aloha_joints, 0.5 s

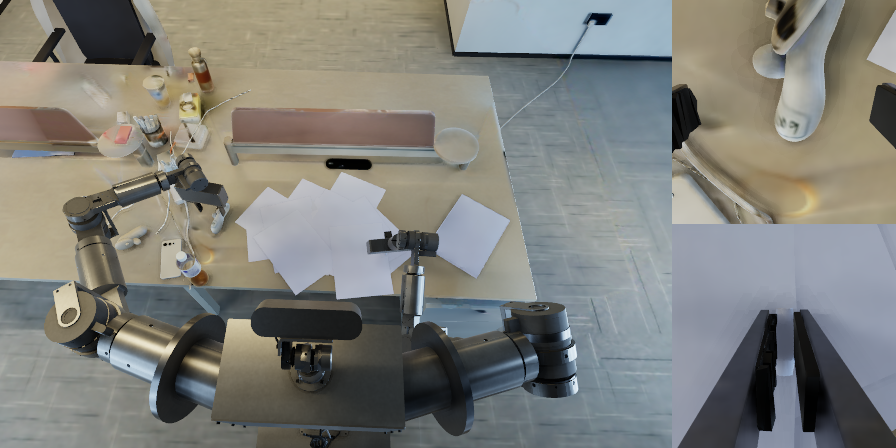R joints 117 -108 -74 -91 -29 93 -10, 479 -210 25, 34 5 -94, 14 -99 0, 8. L joints 2 40 16 -85 -86 79 -44, 583 461 85, 0 0 -100, -16 -99 1, 84. Camera -166 -46 1362, 49 2 -87, 4 -100 0
[0.030, 0.702, 0.271, -1.480, -1.503, 1.378, -0.767, 0.88, 2.042, -1.887, -1.293, -1.594, -0.511, 1.616, -0.179, 0.09]

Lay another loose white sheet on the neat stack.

[0.030, 0.702, 0.271, -1.480, -1.503, 1.378, -0.767, 0.88, 2.275, -1.761, -1.150, -1.551, -0.648, 1.715, -0.128, 0.00]
